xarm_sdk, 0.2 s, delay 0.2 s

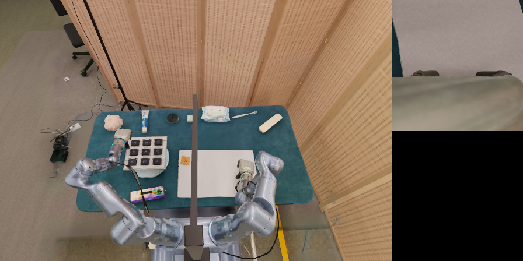R 337 -251 83, 12 46 -88, 97 -25 0, 57, tips -21 88 126, -35 133 145, -32 80 87, -47 77 77, -62 78 66. L 508 374 164, 1 -12 -99, 100 -5 1, 47, tips 1 87 125, 17 129 143, 24 77 98, 36 78 78, 52 78 69. Camera -129 -8 1287, 53 -1 -85, -3 -100 -1
right.set_servo_cartesian([336.8, -251.2, 82.5, -179.8, -28.2, 75.4])
right.set_gripper_position(470)
right.move_thumb(-21.4, 87.9, 126.3)
right.move_index(-35.3, 132.9, 145.3)
right.move_middle(-32.1, 80.1, 87.3)
right.move_ring(-46.8, 77.1, 77.1)
right.move_little(-61.7, 78.0, 66.5)
left.set_servo_cartesian([508.2, 374.1, 164.5, 179.3, 6.8, 87.2])
left.set_gripper_position(410)
left.move_thumb(0.6, 86.9, 124.7)
left.move_index(17.4, 129.1, 143.2)
left.move_middle(24.3, 76.8, 98.1)
left.move_ring(36.3, 77.7, 78.5)
left.move_little(52.0, 77.9, 69.5)

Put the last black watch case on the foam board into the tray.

right.set_servo_cartesian([337.0, -251.0, 82.6, -179.8, -28.2, 75.3])
right.set_gripper_position(501)
right.move_thumb(-21.4, 88.0, 126.2)
right.move_index(-35.3, 132.0, 145.2)
left.set_servo_cartesian([461.6, 398.6, 183.9, 178.9, 6.7, 87.4])
left.set_gripper_position(722)
left.move_thumb(1.9, 77.2, 133.0)
left.move_index(16.5, 141.5, 143.7)
left.move_ring(36.2, 77.7, 78.4)
